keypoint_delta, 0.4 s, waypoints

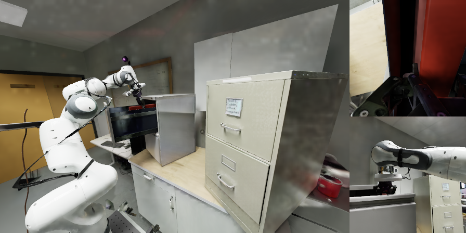R -282 145 971, 23 96 16, -56 0 83, 41. Camera 730, -1 23 97, 100 5 0

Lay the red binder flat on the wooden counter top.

R397474430475500533520500466
